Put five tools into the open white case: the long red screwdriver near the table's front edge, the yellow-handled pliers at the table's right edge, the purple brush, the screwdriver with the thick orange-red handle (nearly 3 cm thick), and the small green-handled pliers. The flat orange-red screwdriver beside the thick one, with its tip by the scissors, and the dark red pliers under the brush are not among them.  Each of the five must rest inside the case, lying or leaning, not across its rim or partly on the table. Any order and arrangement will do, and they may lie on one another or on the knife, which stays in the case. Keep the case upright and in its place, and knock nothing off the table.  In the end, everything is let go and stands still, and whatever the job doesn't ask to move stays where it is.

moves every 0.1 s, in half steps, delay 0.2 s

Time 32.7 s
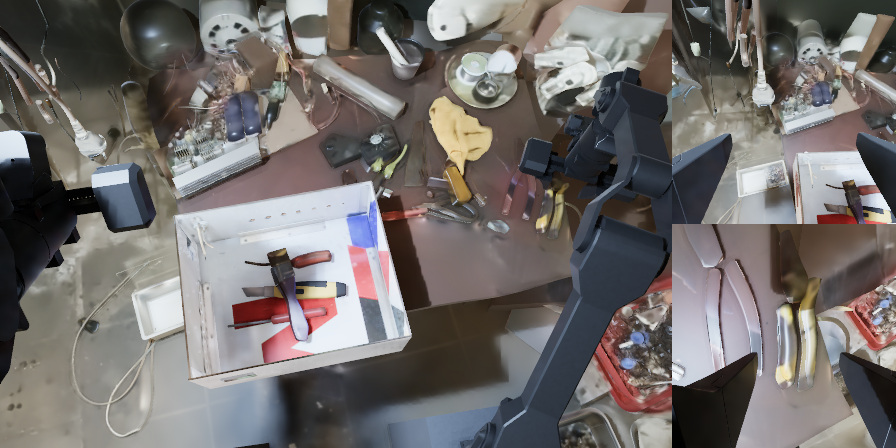C566 R600702353505600499593495463057 L424621319486566574599504516087

R502506502500502500495
R506514505502502500495
R510538503
R512554503
R506554503
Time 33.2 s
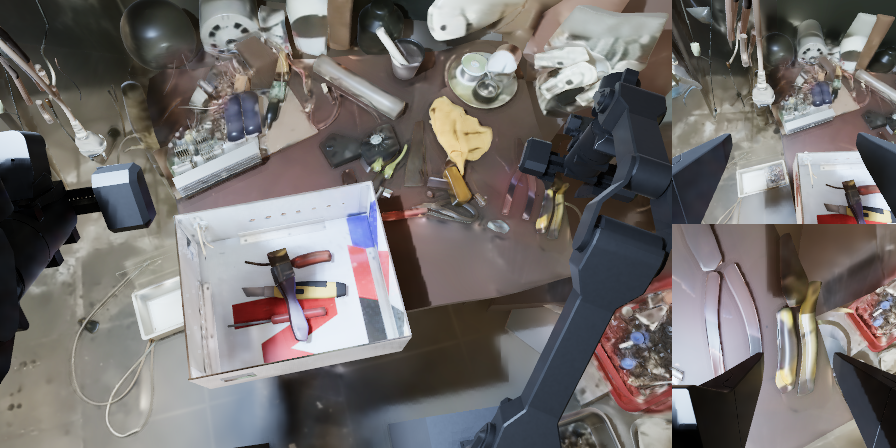C566 R600704353505600500593495463050 L424621319486566574599504516087

R502548500
R500532500
R500522500
R498510500498500502472
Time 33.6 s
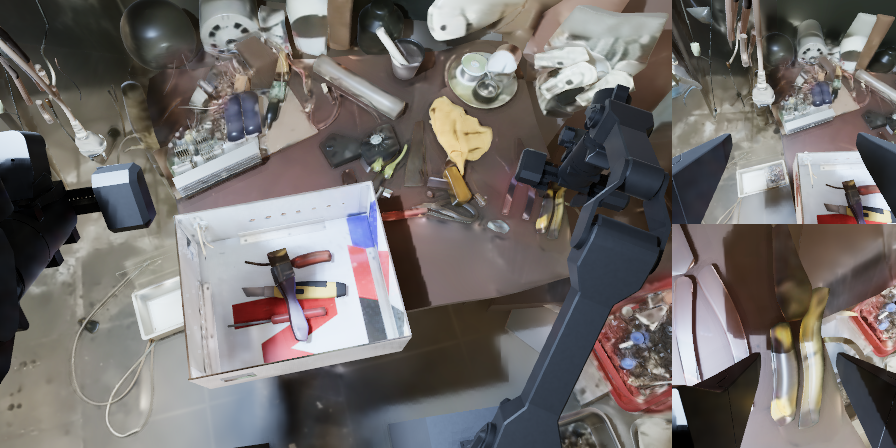C566 R602713354505600500593495463053 L424621319486566574599504516087

R500506498498502500472
R502502500500502500485
R500504496500500500487
R500502498500500500487
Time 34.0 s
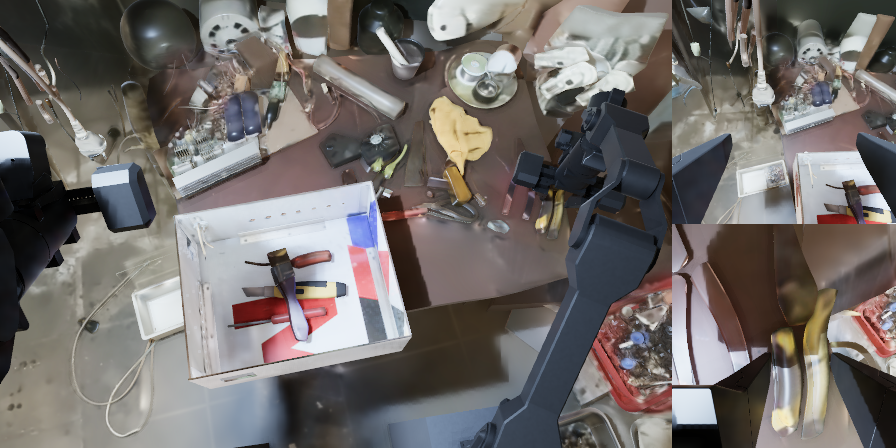C566 R601715354504600499593496463038 L424621319486566574599504516087

R500502498500500500487
hold
hold
hold
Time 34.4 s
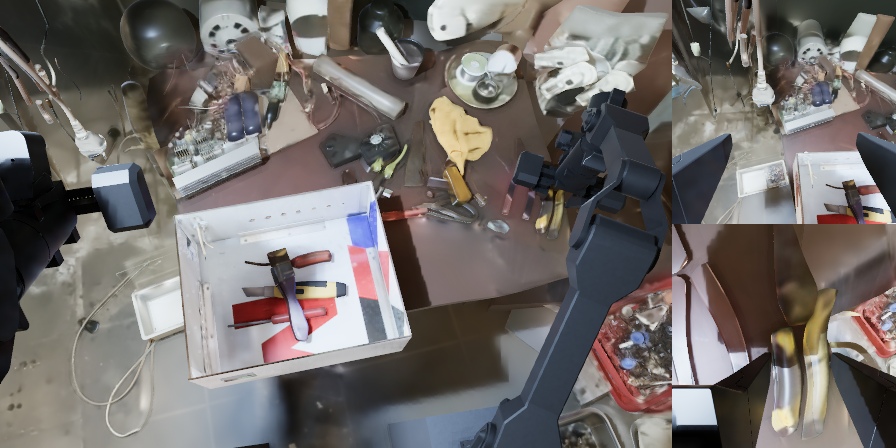C566 R601715354504600500593496462038 L424620319486566574599504516087

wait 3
R500490500
R496480500
R485456507
R473434514
R479424512
R491426505
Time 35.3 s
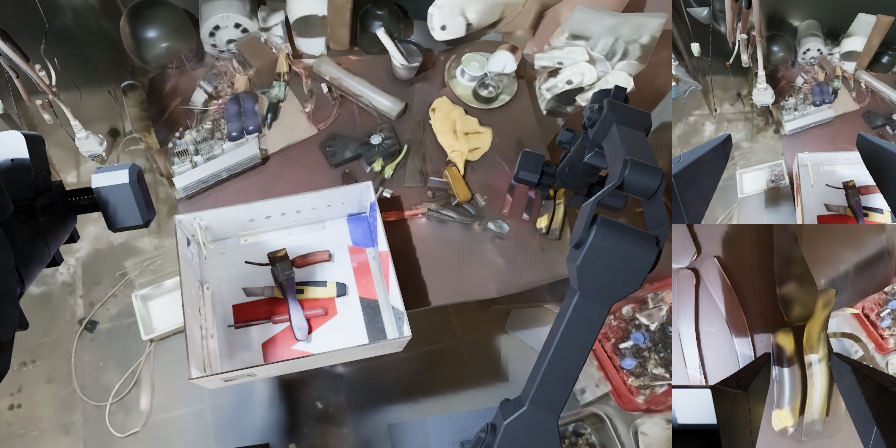C566 R600711354504600498593496463038 L424620319486566574599504516087

R500444502
R500460502
R500480504
R500488504
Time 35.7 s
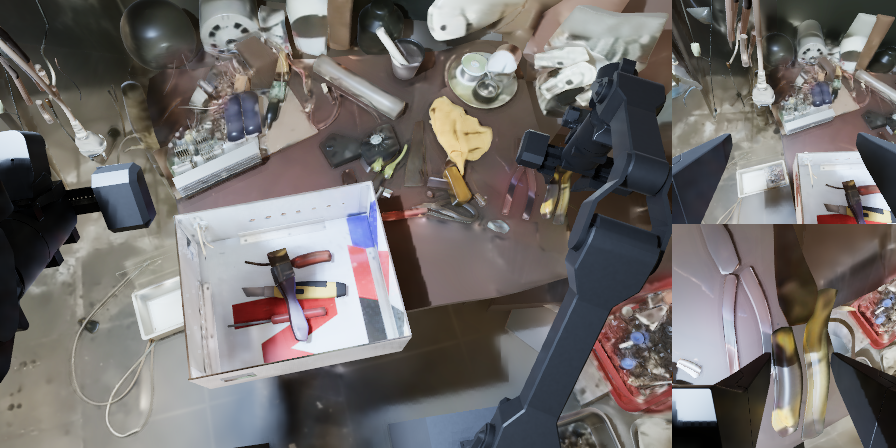C566 R598699354504600499593496462038 L424620319486566574599504516087

R500494504
R500494504
R500496502
R500496502
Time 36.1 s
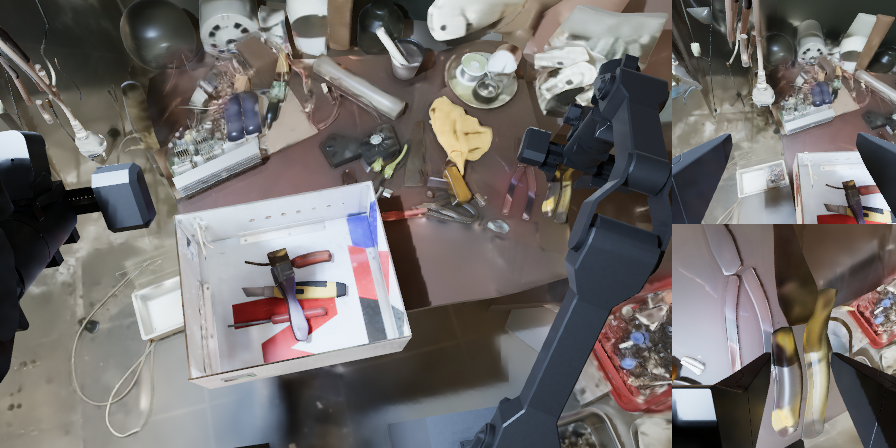C566 R598697355504600499593496462038 L424620319486566574599504516087

R500496502
R500496502
hold
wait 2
R484496497498498502490
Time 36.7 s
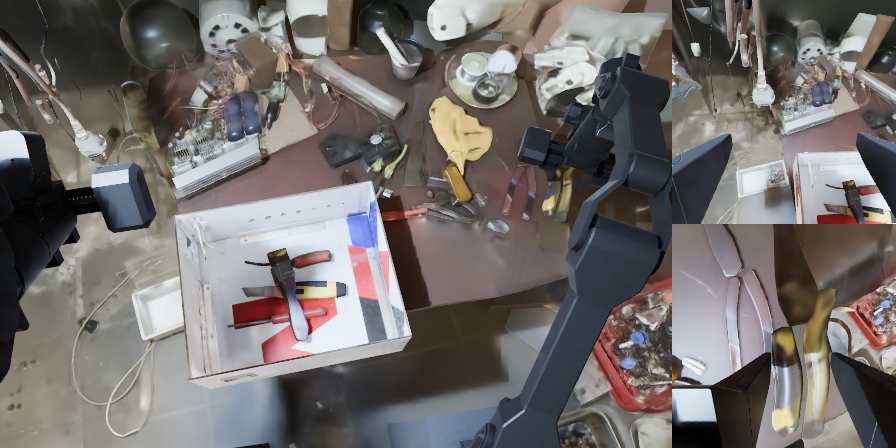C566 R598697355504600499593496462038 L424620319486566574599504516087

R471490489496496504490
R438478478491490505490
R410468470491486507490
R385458460489484509490
R373456457491482509490
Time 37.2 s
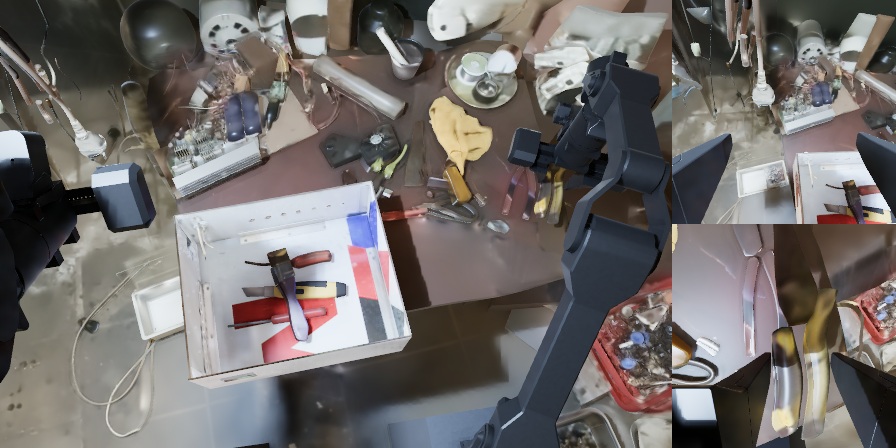C566 R590694352503600496594496467038 L424620319486566574599504516087

R370454452493480507490
R368456452497480508490
R368460450501482506490
R370462448503482506490
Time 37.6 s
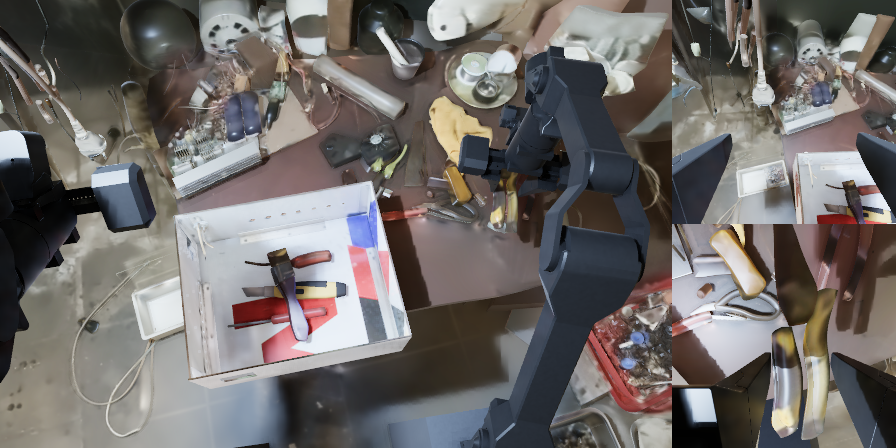C566 R564685343498600490598500480038 L424620319486566574599504516087

R368468446508482505490
R368468446510482505490
R368476446510484505490
R368482446510484505490
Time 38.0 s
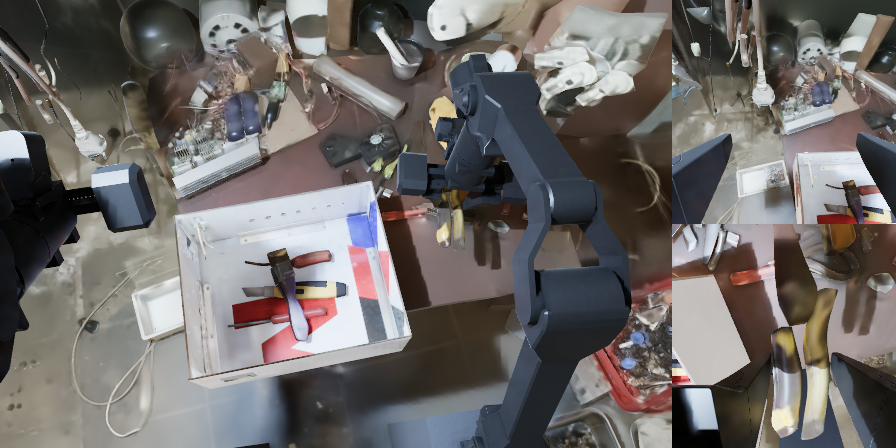C566 R538677333495600493600504493038 L424620319486566574599504516087

R368494444510484505490
R369502442508484505490
R369516442506486505490
R371526442505488507490
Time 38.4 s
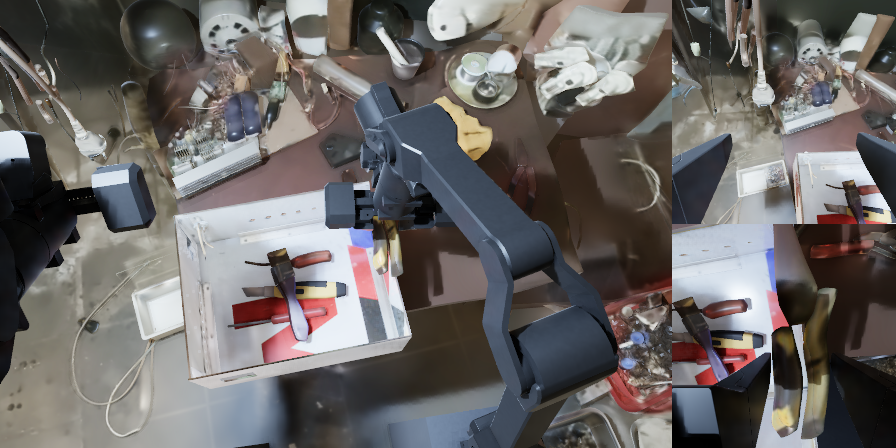C566 R512674322493600499600507505038 L424621319486566574599504516087

R374542445505488509490
R376554445505488509490
R388572450503490508490
R396586453503492510490
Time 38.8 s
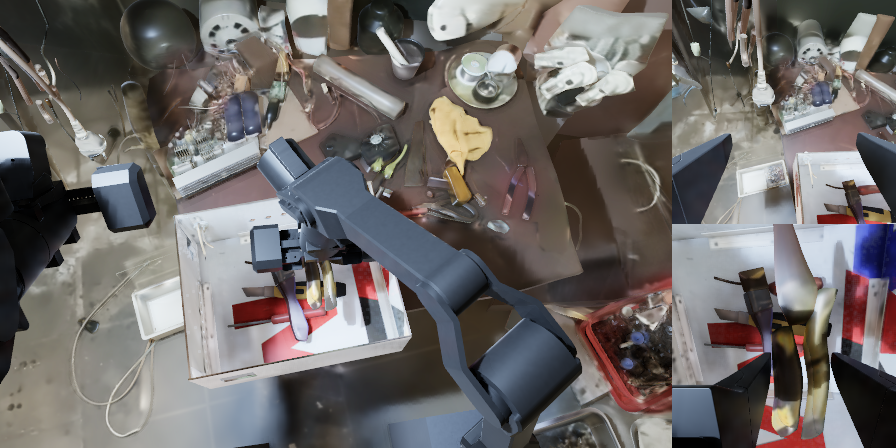C566 R486680311488599503598511514038 L424621319486566574599504516087

R423594465501496508490
R444592473501496506490
R471574487
R483556492
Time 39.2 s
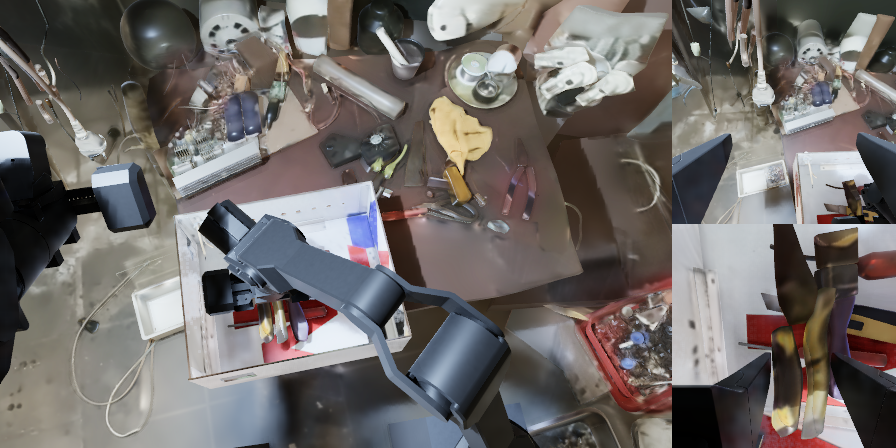C566 R468698302482598504597517519038 L424621319486566574599504516087

R490534497
R496524500
R498512500500500500514
R498504500500500500513
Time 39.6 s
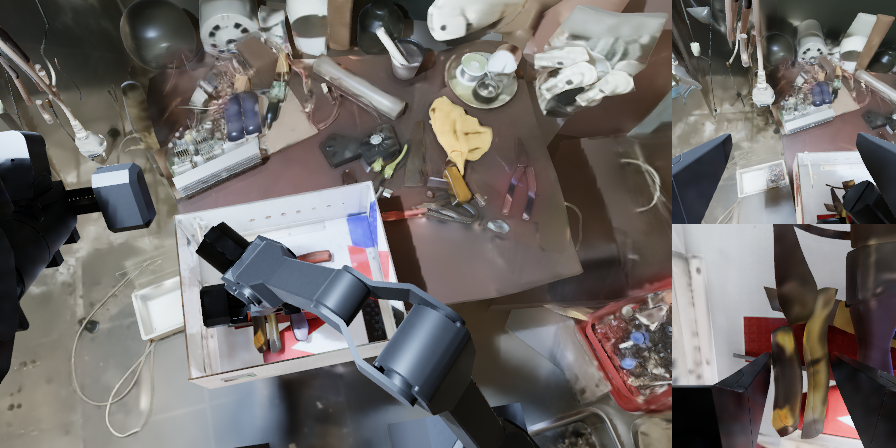C566 R465708300481598504596517520038 L424621319486566574599504516087

R500500500500500500511
hold
hold
hold
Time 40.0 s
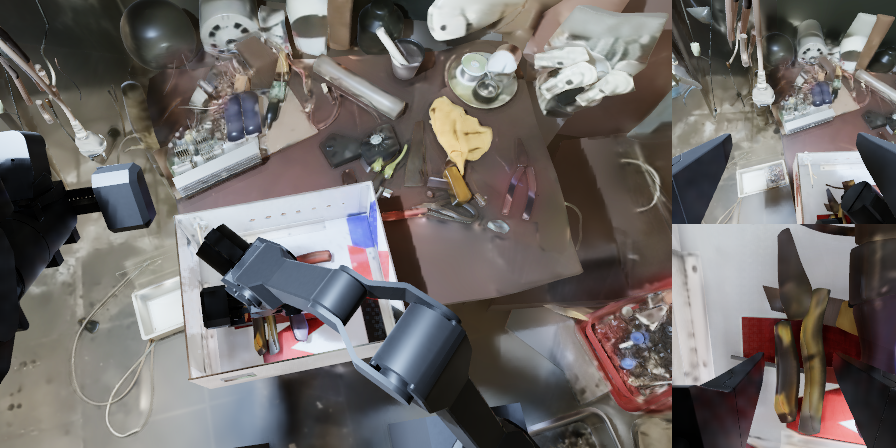C566 R465709300481598504596517520049 L424621319486566574599504516087

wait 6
R500486502
R502474502
R509444511
R518422520498502498500
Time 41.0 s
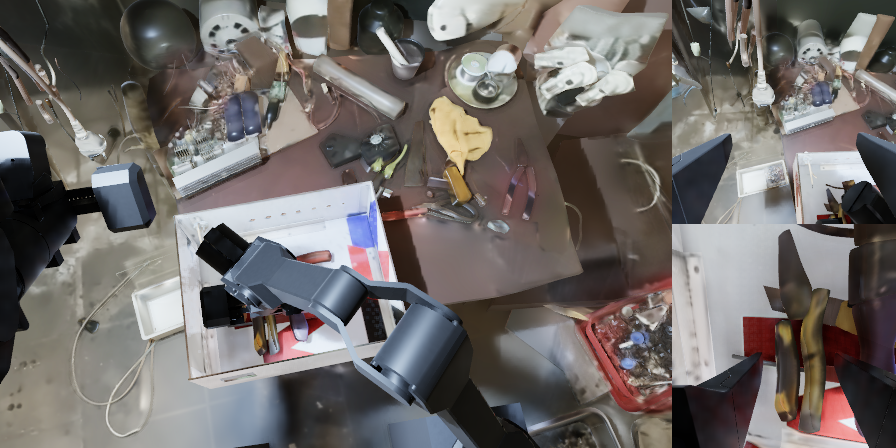C566 R465707301481598504596517520050 L424621319486566574599504516087

R538408542501510494500
R553408557501516488500
R567418576501524486500
R577430585503528484500
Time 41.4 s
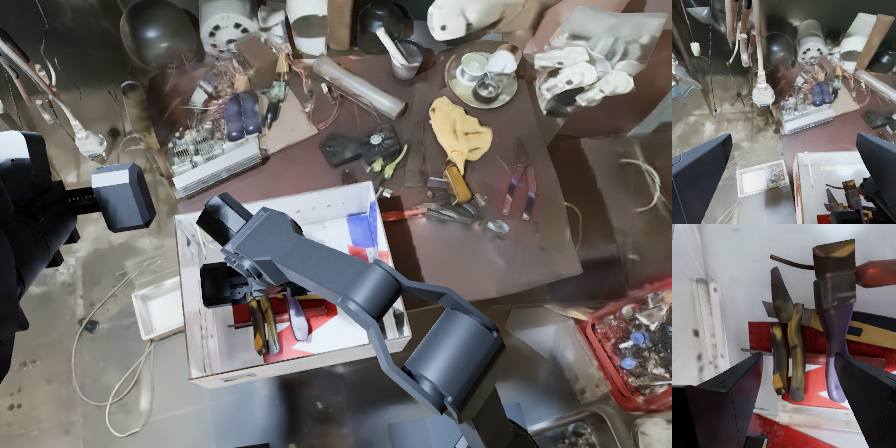C566 R470692306484599504598515515050 L424621319486566574599504516087

R584446590503530484500
R586452592505532484500
R586460594505532486500
R588466596507532487500
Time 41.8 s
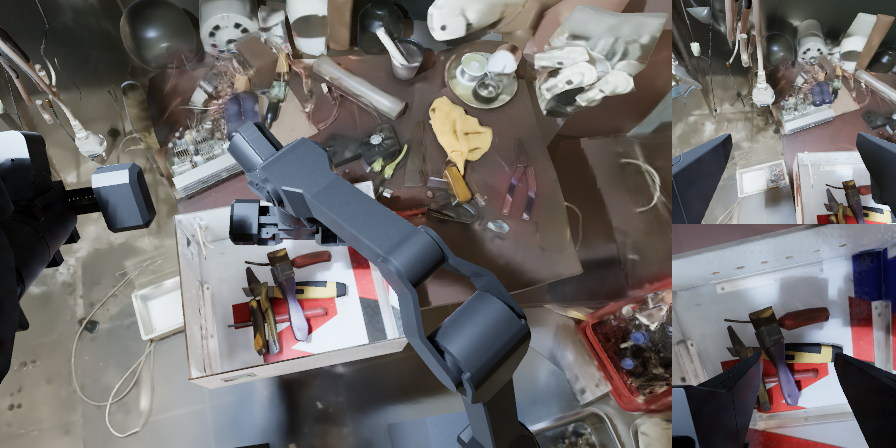C566 R485678323496600509600504497050 L424621319486566574599504516087

R588486598507532487500
R589500600507532487500
R578530597507532489505
R570554597507532491505
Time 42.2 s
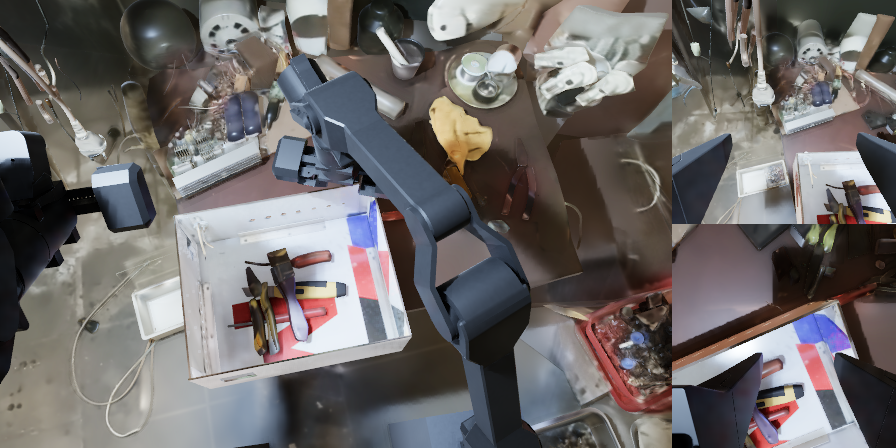C566 R502673343507599514597496475050 L424621319486566574599504516087

R554580587510530497500
R545594580512528501500
R532590565512524505500
R523578554512518505500
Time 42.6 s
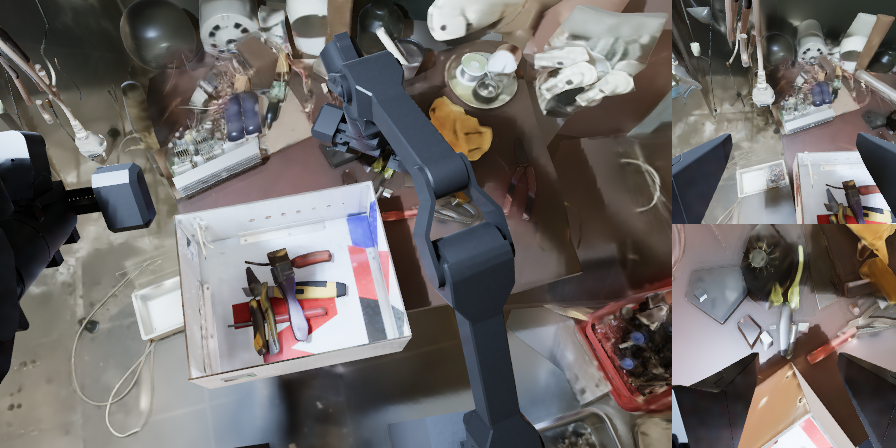C566 R515685361515597517589494455055 L424621319486566574599504516087

R515550535510512505500
R508534521506506505500
R503516508
R502504502
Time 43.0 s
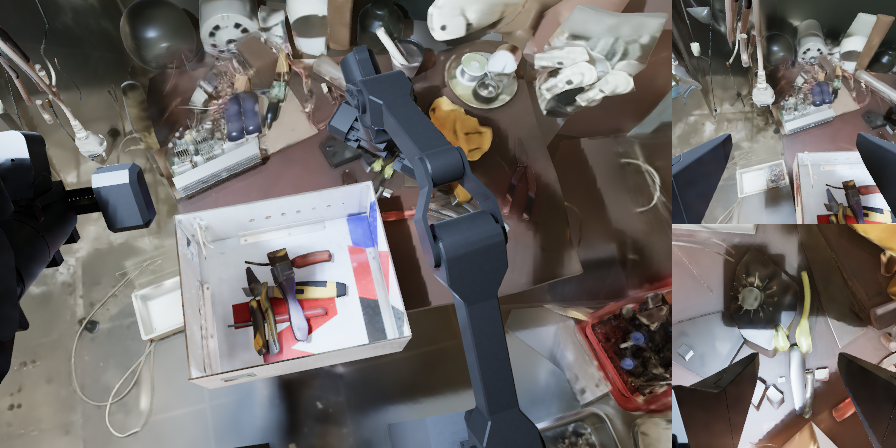C566 R520699370515596522583500445055 L424621319486566574599504516087

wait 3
R500510500
R500518502500496498500
R498536502500492498500
R498554500500490500500
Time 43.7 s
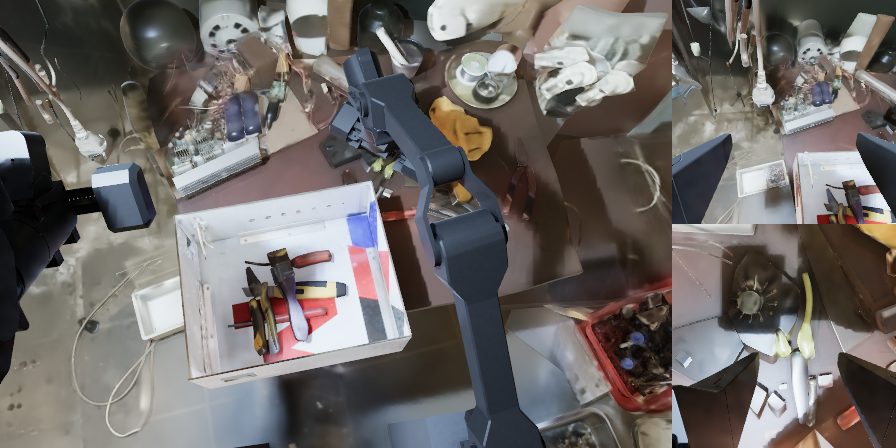C566 R520701371514596523583501444055 L424620319486566574599504516087

R498554500
R498548500
R500532500
R500522500
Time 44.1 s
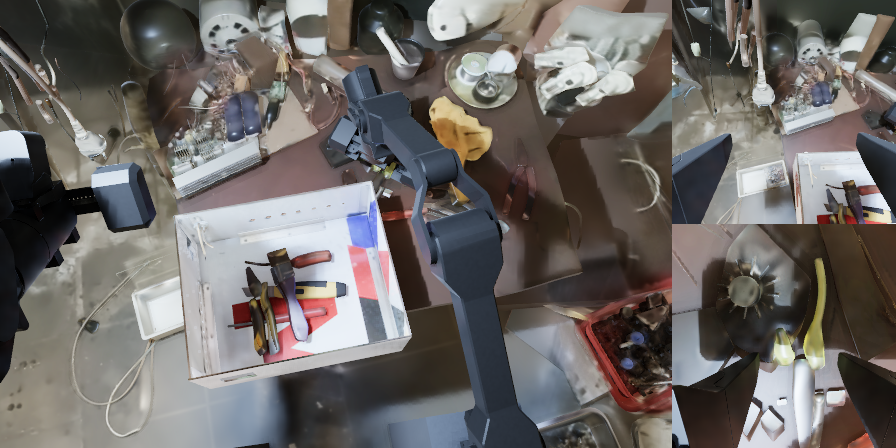C566 R519710371513596524586501449055 L424620319486566574599504516087

R500512500498500500468
R500502500500502500468
R500500500500500500482
R502500500500500500487
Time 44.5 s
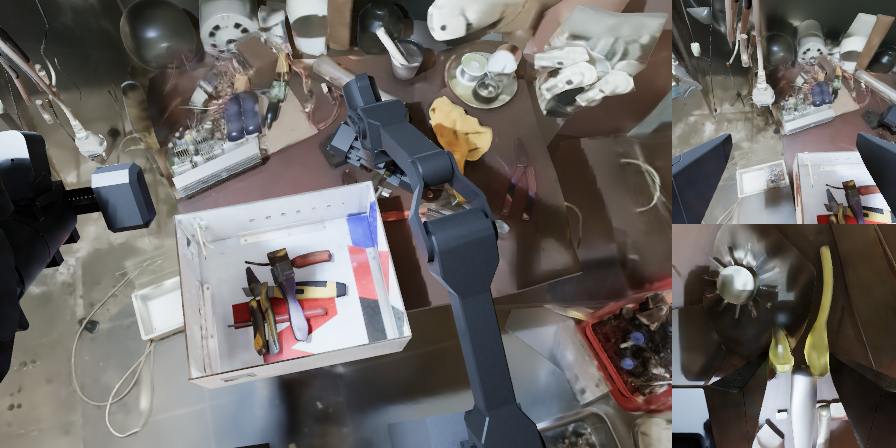C566 R519714371513596523586501449039 L424620319486566574599504516087

R500498500500500500487
R500500500500500500487
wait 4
R500488500
R500478502
R501454512
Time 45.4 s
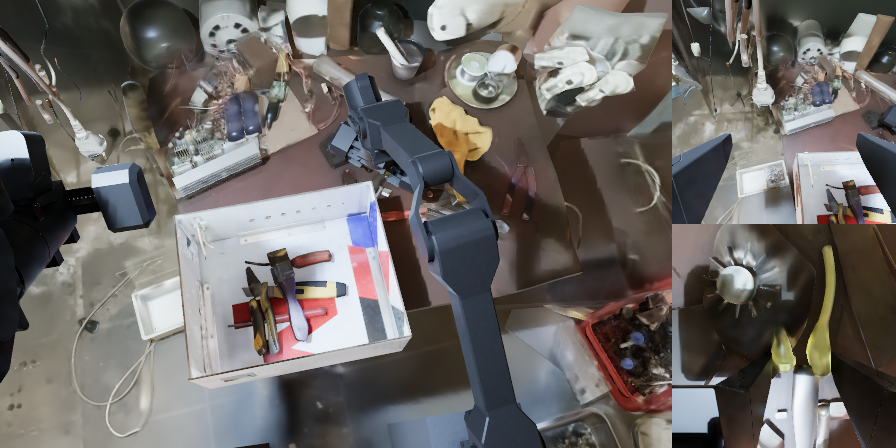C566 R520714371513596523586501448037 L424620319486566574599504516087

R502438520
R505428514
R501430506
R500450500
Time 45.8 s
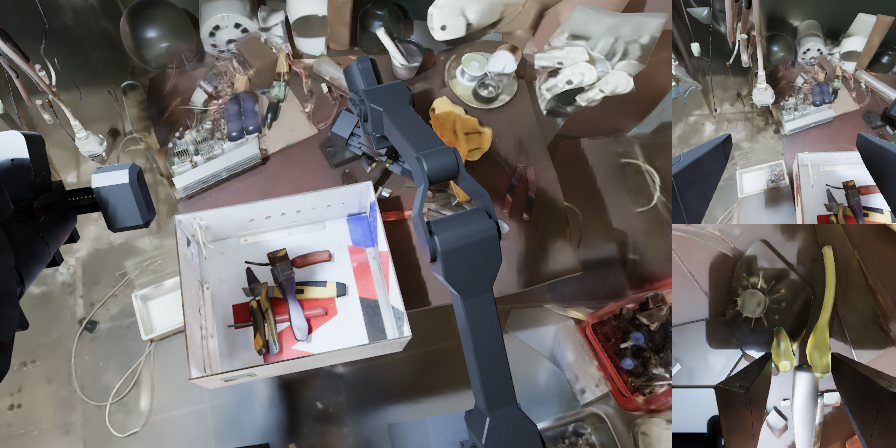C566 R520705373513596523585501448037 L424620319486566574599504516087

R498468500
R500484500
R500494500
hold
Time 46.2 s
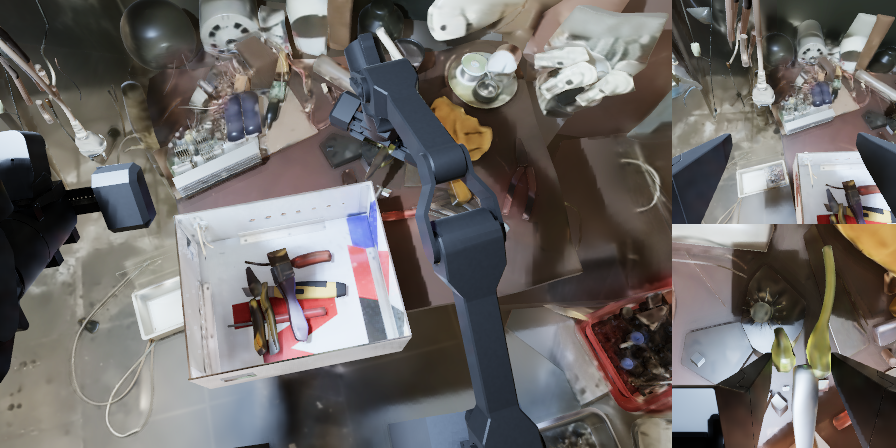C566 R520696374513596523585501448037 L424620319486566574599504516087

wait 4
R494490499502506504490
R490478499501510508490
R476448496504522518490
R465426491506530527490
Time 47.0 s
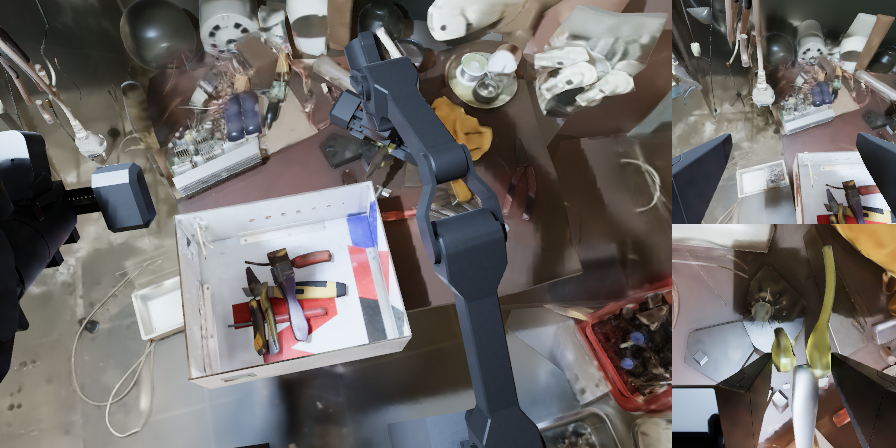C566 R520694374512597523584502447037 L424620319486566574599504516087

R453412468506530527490
R447410445504524520490
R452434413502504504490
R455456394501486490490
